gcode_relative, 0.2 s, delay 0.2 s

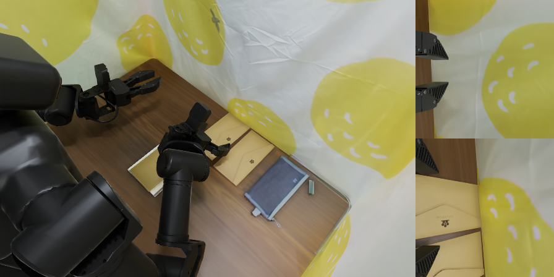R 481 -106 24, 75 -2 -66, -7 -100 -5, 107. L 458 187 134, 98 -9 -17, -10 -100 0, 38. Camera 57 -451 838, 40 38 -84, 68 -73 -1

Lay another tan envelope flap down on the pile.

T1 G91 G1 X-0.8 Y1.7 Z-5.9 A0.0 B0.0 C0.0 S107.8
